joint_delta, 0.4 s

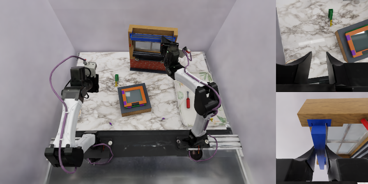R joints 22 107 83 27 29 89, 561 -128 329, 99 -12 3, 3 0 -100, 21. L joints -1 60 65 -46 6 5, 287 291 235, 74 -11 -67, -15 -99 -1, 39. Camera -167 47 949, 50 -1 -87, -2 -100 0

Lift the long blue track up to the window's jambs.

R493521529495493500479 L500500500500500500501
